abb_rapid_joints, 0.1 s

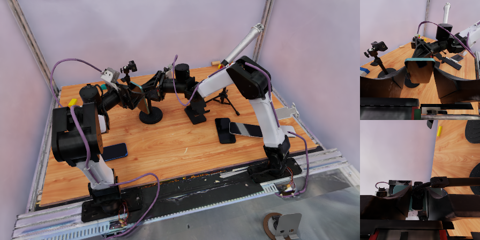R joints 38 122 76 40 -28 83, 390 136 177, 41 91 -10, 3 -12 -99, 33. L joints 0 79 28 60 55 -12, 341 163 220, 57 -82 9, -82 -57 7, 71. Camera -403 163 779, 69 -16 -70, -23 -97 0
T_ROB_R: MoveAbsJ [38.2,122.2,75.6,40.5,-27.5,83.3], vmax, fine, tool0;
T_ROB_R: g_MoveTo 33.2;
T_ROB_L: MoveAbsJ [0.5,78.8,28.5,60.1,55.1,-11.9], vmax, fine, tool0;
T_ROB_L: g_MoveTo 71.0;

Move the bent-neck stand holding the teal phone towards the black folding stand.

T_ROB_R: MoveAbsJ [37.7,122.1,74.2,38.4,-30.8,83.0], vmax, fine, tool0;
T_ROB_R: g_MoveTo 0.0;
T_ROB_L: MoveAbsJ [3.1,80.1,28.7,63.5,50.5,-10.4], vmax, fine, tool0;
T_ROB_L: g_MoveTo 30.4;
